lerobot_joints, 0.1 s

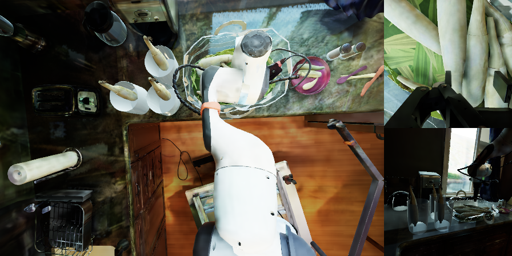R joints 30 30 -46 -108 20 131 -52, 613 -151 342, 0 -10 -99, -45 89 -9, 55. Camera 490 51 1066, -4 9 -100, -31 -95 -7
{"j1.pos": 30.2, "j2.pos": 30.0, "j3.pos": -46.5, "j4.pos": -108.5, "j5.pos": 20.5, "j6.pos": 130.7, "j7.pos": -51.6, "grip.pos": 63}

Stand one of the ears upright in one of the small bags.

{"j1.pos": 24.7, "j2.pos": 34.9, "j3.pos": -42.7, "j4.pos": -98.9, "j5.pos": 22.2, "j6.pos": 122.0, "j7.pos": -55.0, "grip.pos": 63}
